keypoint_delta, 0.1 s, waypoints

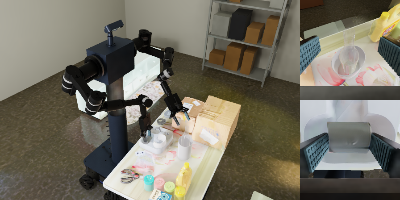R -20 1354 1472, 11 99 -7, -49 -1 -87, 59. L 229 1126 1376, 44 62 -65, -83 1 -56, 83. Camera 1400, 0 56 83, 100 0 0

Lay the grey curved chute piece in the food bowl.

R499514500498500497503500505 L501500500495501497504501501
